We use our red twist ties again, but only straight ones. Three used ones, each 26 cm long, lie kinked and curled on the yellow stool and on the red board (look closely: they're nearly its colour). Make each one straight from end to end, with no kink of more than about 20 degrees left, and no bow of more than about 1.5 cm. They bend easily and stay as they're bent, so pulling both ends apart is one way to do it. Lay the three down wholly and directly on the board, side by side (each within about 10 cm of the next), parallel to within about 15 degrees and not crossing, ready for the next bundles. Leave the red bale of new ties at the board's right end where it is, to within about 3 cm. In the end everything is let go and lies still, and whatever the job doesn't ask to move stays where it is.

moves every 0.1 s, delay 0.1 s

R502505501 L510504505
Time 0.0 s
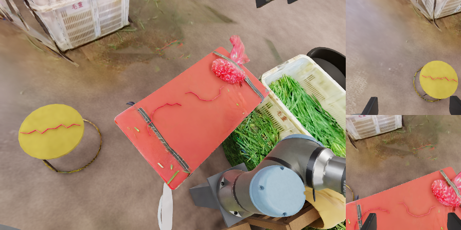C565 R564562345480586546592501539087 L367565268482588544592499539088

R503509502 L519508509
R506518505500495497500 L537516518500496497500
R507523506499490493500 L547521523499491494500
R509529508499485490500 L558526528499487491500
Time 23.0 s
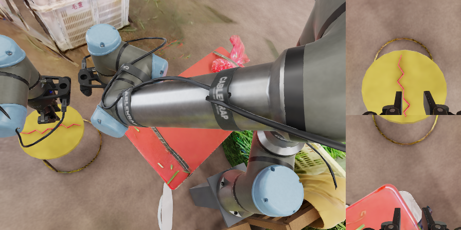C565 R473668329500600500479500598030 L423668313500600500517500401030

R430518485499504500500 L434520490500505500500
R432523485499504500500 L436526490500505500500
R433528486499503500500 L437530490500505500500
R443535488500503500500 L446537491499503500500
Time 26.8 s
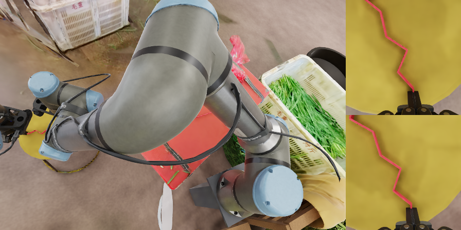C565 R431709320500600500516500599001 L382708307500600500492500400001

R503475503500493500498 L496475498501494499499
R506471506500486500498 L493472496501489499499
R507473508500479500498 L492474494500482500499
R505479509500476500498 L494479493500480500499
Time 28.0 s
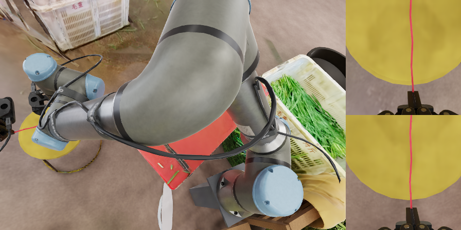C565 R434694325500600500461500592001 L380694302501600500538500408001

R501498502 L498498501
R501498502 L498498500
R501498502 L498499500
R501498502 L498499500
R501499502
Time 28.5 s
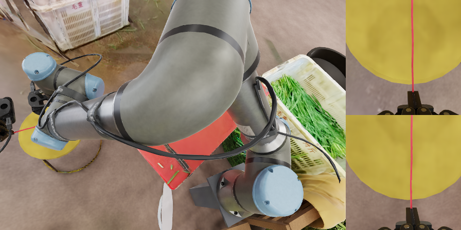C565 R434694325500600500460500592001 L380694302500600500540500408001

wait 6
R504489502 L501489501
R507478503 L504478502
R524465507 L521465506
R538461511 L535460509
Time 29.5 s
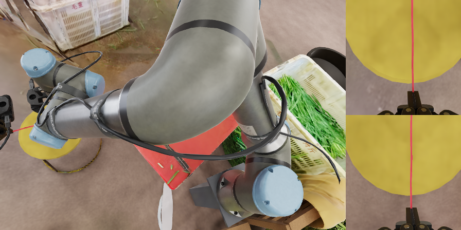C565 R436689325500600500460500592001 L381689302501600500540500408001

R554462515 L551461514
R559467517 L556465515
R565473518 L561472517
R566476518 L563475517
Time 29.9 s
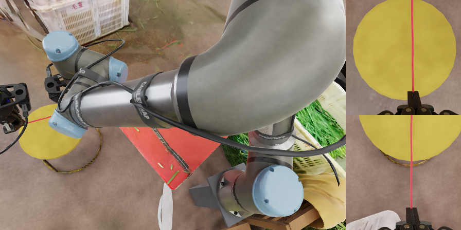C565 R454676330500600500460500592001 L400676307501600500540500408001

R568481518 L564480517
R568483519 L565482517
R568486519 L565485517
R569487519 L565486517
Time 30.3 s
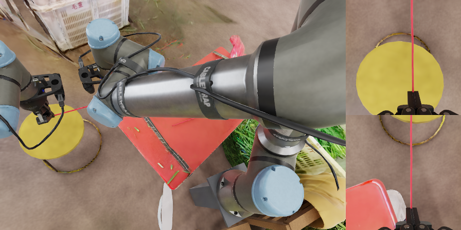C565 R478669337500600500460500592001 L424668313500600500540500408001

R570489519 L566489517
R570491519 L567491517
R570493519 L567494517
R570494519 L567495516
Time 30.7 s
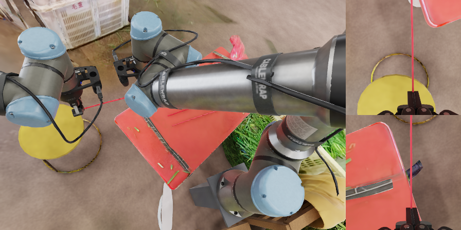C565 R503665343500600500460500592001 L449664320500600501540500408001

R570496519 L567497516
R571497519 L567498517
R571500519 L567501517
R571501519 L567502517
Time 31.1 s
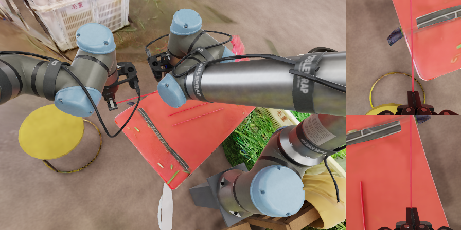C565 R528664350500600500460500592001 L474662326501600501540500408001

R570504519 L567505516
R570505518 L566507516
R569510518 L565511516
R567513517 L563514516
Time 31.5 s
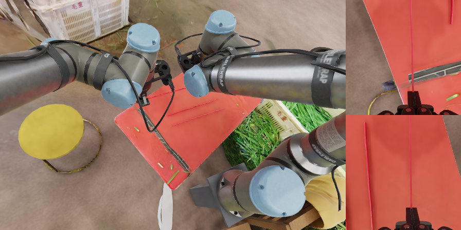C565 R556665357500600500460500592001 L502664333501600501540501408001

R558518515 L554519513
R549520513 L546522511
R535523509 L532524507
R527523507 L523525505
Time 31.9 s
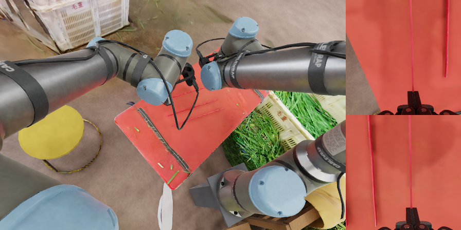C565 R573671362500600500460500592001 L519670338501600501540500408001

R515521503 L511522502
R509518502 L505519501
R503511500 L500512499
R502506500 L499508499
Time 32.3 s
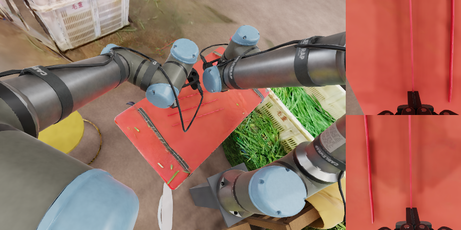C565 R578678363500600500460500592001 L524677339500600501540500408001

R502502500500500499528 L499504499499500500529
R502501501500500500528 L499503499500500500529
R501500501500500500528 L499502499500500500528
R500500501500500500516 L500501500500500500515
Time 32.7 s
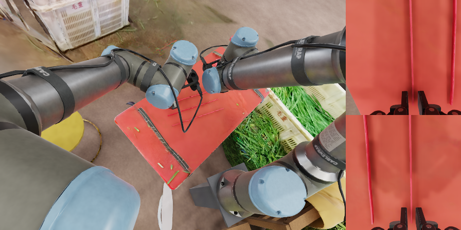C565 R578679363500600500460500592020 L523678339500600500540500408022

hold
hold
hold
hold
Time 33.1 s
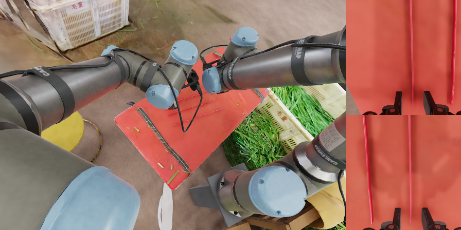C565 R578679363500600500460500592030 L524678339500600500540500408030

R500490500 L499491499
R501479500 L499480499
R502459501501500501516 L497460499500500500516
R503448502501500501516 L497446500500500500516
R503437502501500500540 L496434500500500500540
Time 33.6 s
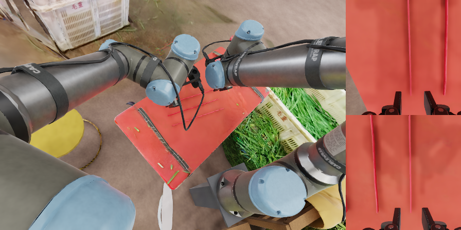C565 R579670363500600500460500592036 L523670338500600500540500408038

R503433502500500500540 L497431500501500500540
R504436502500500500540 L497434500501500500540
R504441502500500500528 L497439500501500500526
R503457501500500500515 L497454500500500500513
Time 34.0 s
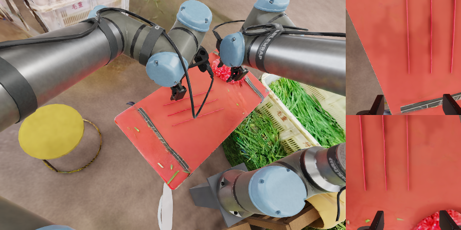C565 R580647363500600499460501592078 L522647338500600500540500408081

R502467501 L497465501
R501485501 L499483501
R500493501 L500491501
L500497500
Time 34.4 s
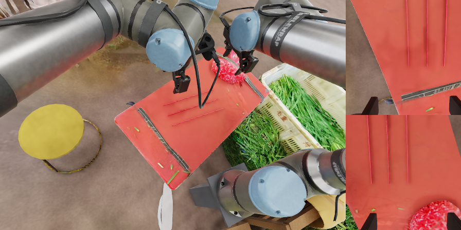C565 R581637364500600499460501592087 L521636338500600500540500408087

L500497500
L500498500
hold
hold
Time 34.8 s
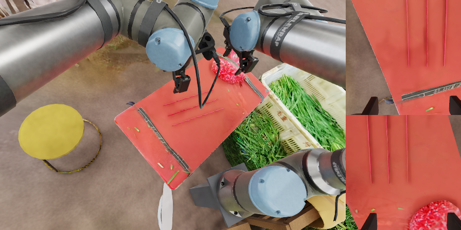C565 R581637364500600499460500592087 L521636338500600500540500408087

hold
hold
hold
hold
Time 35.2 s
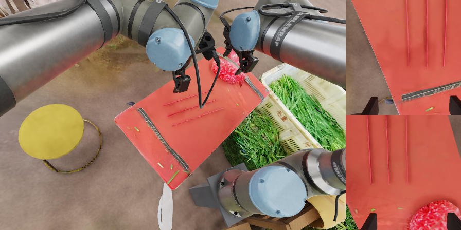C565 R581637364500600500460500592087 L521636338500600500540500408087

hold
hold
hold
hold
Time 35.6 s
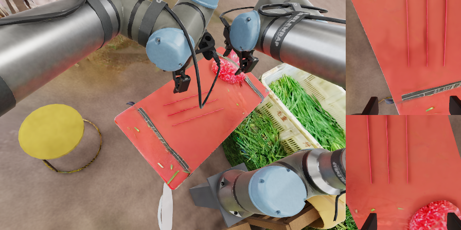C565 R581637364500600500460500592087 L521636338500600500540500408087

hold
hold
hold
hold
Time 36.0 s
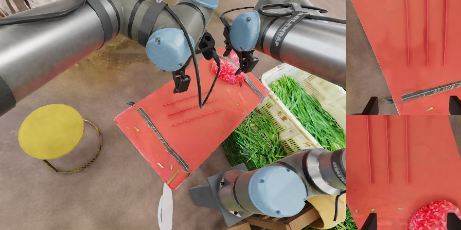C565 R581637364500600500460500592087 L521636338500600500540500408087

done
